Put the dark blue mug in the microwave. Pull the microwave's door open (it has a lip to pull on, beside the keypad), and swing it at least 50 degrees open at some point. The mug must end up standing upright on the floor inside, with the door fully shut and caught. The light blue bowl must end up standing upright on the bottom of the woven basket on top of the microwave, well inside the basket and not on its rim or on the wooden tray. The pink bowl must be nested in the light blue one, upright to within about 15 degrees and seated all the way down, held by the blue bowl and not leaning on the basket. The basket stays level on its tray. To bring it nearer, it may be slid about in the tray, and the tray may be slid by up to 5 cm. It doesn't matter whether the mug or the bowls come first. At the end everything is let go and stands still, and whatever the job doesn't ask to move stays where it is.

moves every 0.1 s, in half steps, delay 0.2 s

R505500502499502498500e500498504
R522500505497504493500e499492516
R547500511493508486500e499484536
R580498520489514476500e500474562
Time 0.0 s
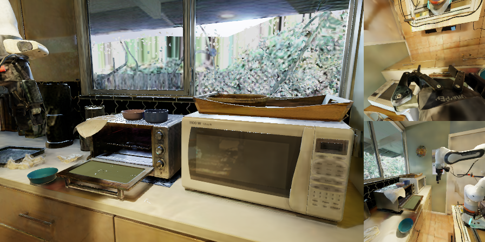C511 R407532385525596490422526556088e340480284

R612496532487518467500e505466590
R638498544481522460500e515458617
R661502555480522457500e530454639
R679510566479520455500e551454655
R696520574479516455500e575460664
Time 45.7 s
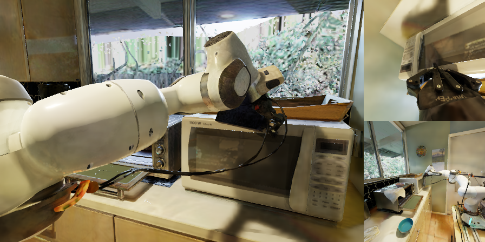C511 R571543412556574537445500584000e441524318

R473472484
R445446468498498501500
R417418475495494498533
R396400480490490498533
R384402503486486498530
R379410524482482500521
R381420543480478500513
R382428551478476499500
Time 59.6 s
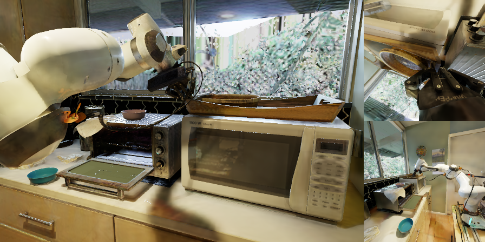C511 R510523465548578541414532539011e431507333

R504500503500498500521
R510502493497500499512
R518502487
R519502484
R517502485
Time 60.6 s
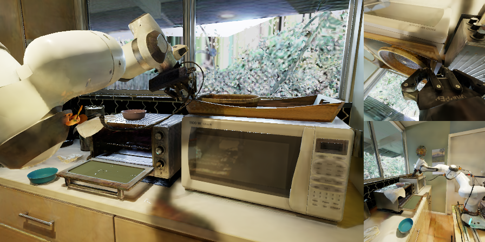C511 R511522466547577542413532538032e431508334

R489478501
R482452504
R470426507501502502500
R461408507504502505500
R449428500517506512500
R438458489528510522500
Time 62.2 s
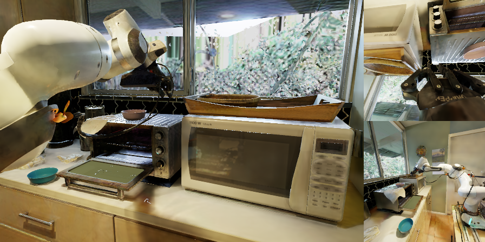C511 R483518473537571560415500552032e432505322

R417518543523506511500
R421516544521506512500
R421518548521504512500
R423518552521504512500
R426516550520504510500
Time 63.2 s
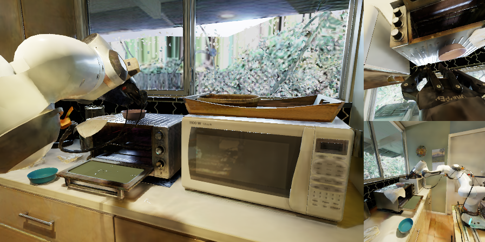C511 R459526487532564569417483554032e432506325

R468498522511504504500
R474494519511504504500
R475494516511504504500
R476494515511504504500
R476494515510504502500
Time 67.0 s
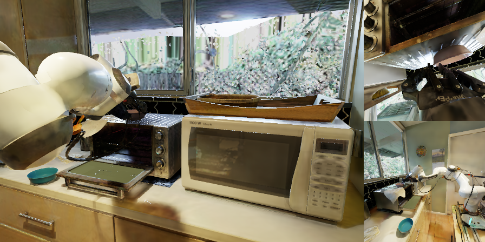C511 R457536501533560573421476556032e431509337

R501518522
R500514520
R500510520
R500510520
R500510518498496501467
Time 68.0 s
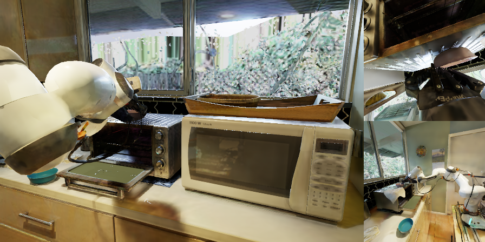C511 R457540504532560574420475554009e432512340

R502502495497502499493
R500502496498502501493
R500502496
R500502496
R500502496
R500502496
R500502496
R500502496
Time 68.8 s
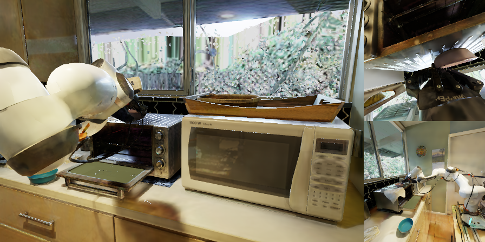C511 R458540504531560574419476554006e433513340

R500502496
R500502496
R500502496
R498502496
R498502496
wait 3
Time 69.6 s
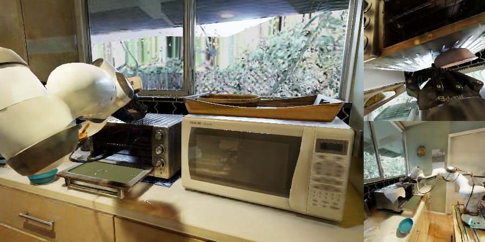C511 R458540504532560573420475555006e432513340

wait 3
R482464491
R466426483
R439400473
R420384467
R410408463501498493493
R408440459501500493493
R418466461
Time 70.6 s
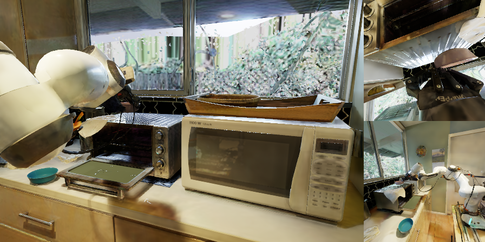C511 R449529501530561573420474554006e431508337

R420478460
R422478461
R423474463
R421470464
R418466466506500499493
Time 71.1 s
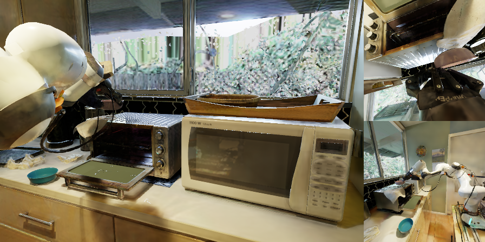C511 R432526493531562572420477555006e426500330

R421462468508500498493
R418460470508500498493
R417458468508500498493
R418456472510500498493
R417454473510500498493
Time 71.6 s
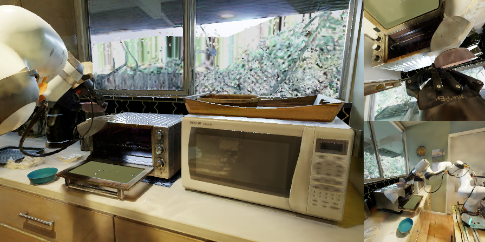C511 R416528486531563571420477555006e423495325

R414452472510500498493
R417450475510500498493
R416450475510500498493
R414450476511500499493
R415450478511498499493
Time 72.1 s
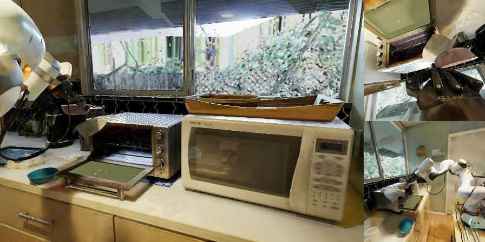C511 R401529478532563570420478556006e420491321

R413456479512498501493
R411462480512498501493
R415464483512498501493
R414474487512498501493
R414482492512496503493
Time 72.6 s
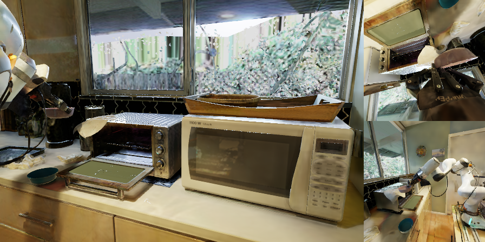C511 R385532472533563570420480557006e416488319

R419486496512496503493
R424496503514496502493
R427502510514496502493
R431502517516494501493
R435510526516494501493
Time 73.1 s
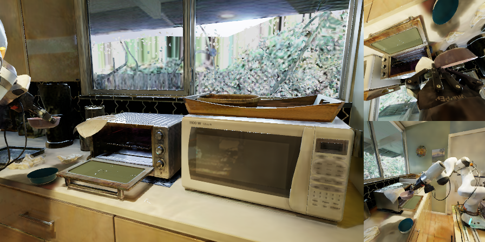C511 R373542466534565568421480558006e412485320

R441518534516492501493
R444520540517490503493
R446524545516490506493
R448528549516488506493
R449526551516488506493
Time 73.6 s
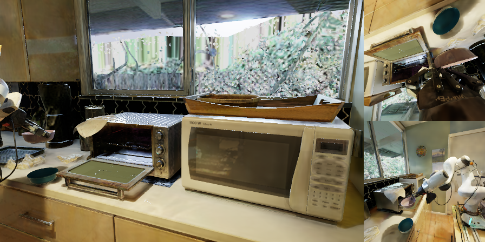C511 R368556464537564567422482560006e408482325

R448532553516488506493
R446532554515486504493
R444530555513486505493
R445506552513486505493
R445496552513486505493
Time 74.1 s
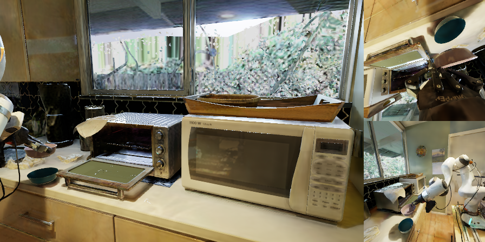C511 R367572466537563568423481560006e403481333

R444488555515486504493
R444486555514486507493
R443484553514486507493
R444480550513484505493
R443476549513484505493
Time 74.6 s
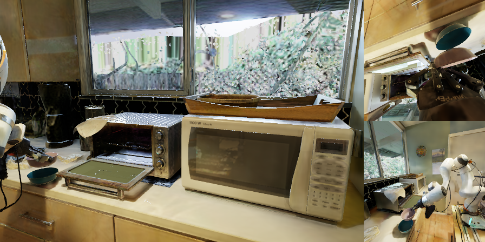C511 R367581467538563568423481561006e399481339

R443476549511484506493
R442474547511484506493
R442476547511484506493
R442474545511484506493
R443470544511486506493
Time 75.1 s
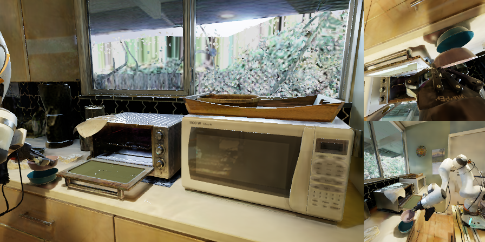C511 R366585468538562568423481561006e398481342

R444464542511486506493
R444460542511486506493
R446460541511486506493
R446460541511486506493
R452466534509488505493
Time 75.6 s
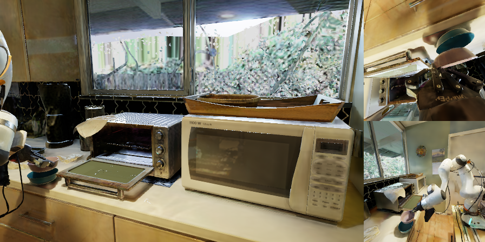C511 R366586469538562569423480560006e398482344

R468478522504490505494
R485490511502494504494
hold
R506504499
R505504496
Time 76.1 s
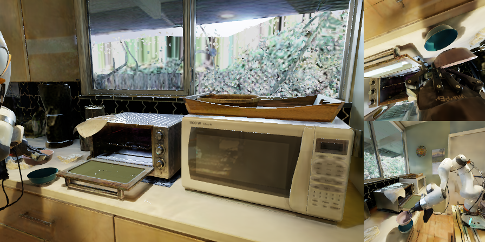C511 R359581474532559574420476554006e397482345

R503502496
hold
hold
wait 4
R498502496
R496502497
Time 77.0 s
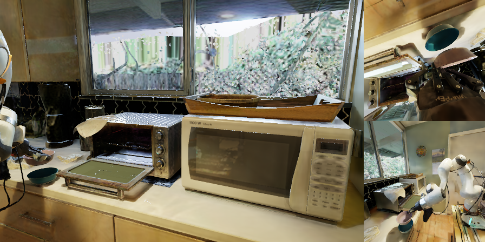C511 R360581474532560574420475554006e397482345

R496502497
hold
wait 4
R507524501
R510542502
R512550501
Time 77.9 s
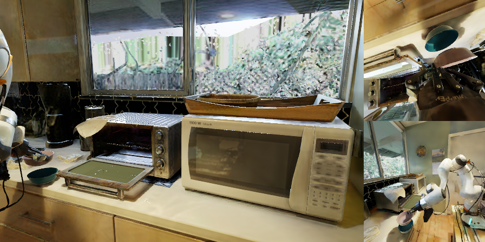C511 R359582473531560574419475554006e398482345

R506554504
R502550504
R498544505
R498536505
R498530505503506501494
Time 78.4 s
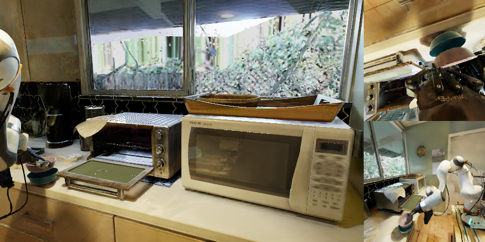C511 R361589473530561573418477553006e400485348

R498526505503506501494
R499524507504506500494
R499524507
R501524506
R501520506
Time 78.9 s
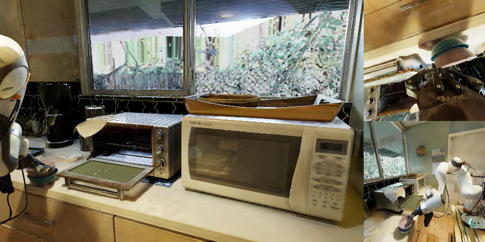C511 R361594473530561573419476553006e402487351

R501514506
R501510506
R501506506
R501504506
R499502507502502499527
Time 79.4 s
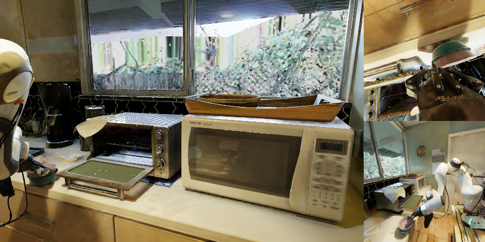C511 R361596473531561573419476554006e403489353

R498500505502502499527
R500500504500500500526
R503500501500500500517
R504500498500500500508
hold
